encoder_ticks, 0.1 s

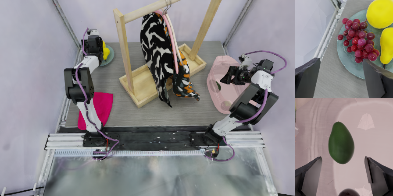R joints -39 91 67 -40 -41 -31, 327 -440 126, 66 31 -68, 14 -95 -29, 70. L joints 2 113 81 7 -27 9, 547 405 158, 79 48 -37, 37 -87 -33, 68. Camera -193 33 902, 46 1 -89, 0 -100 -1
1599,3088,2813,1588,1581,1696,70,2070,3328,2975,2123,1740,2150,68

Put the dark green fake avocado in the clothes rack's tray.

1617,3134,2819,1583,1582,1654,70,2070,3328,2975,2123,1740,2150,68
